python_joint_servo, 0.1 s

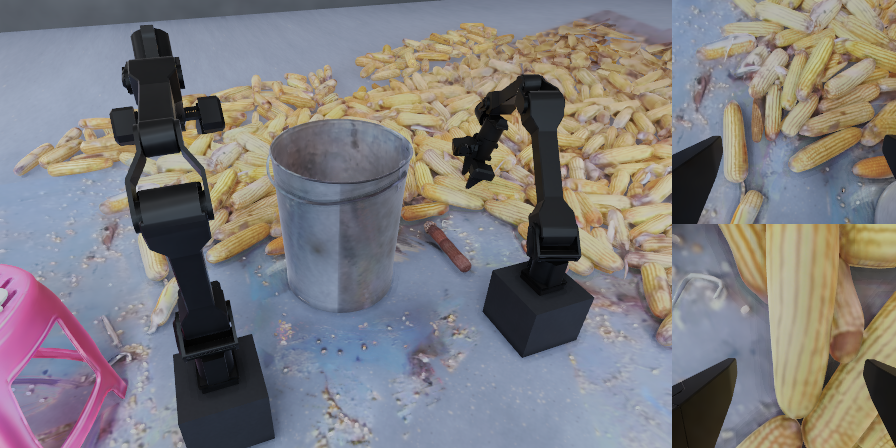R joints -20 135 103 -51 -14 -87, 458 -450 105, 18 20 -96, 92 -39 9, 68. L joints -1 71 75 -44 0 -1, 357 323 406, 76 -1 -65, -1 -100 1, 86. Camera -523 302 761, 78 -27 -57, -34 -94 -1
right.servo_j([-0.342, 2.362, 1.791, -0.889, -0.249, -1.514])
right.gripper.move(0.068)
left.servo_j([-0.015, 1.240, 1.304, -0.772, 0.002, -0.017])
left.gripper.move(0.086)

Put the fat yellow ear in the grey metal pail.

right.servo_j([-0.334, 2.372, 1.797, -0.886, -0.248, -1.503])
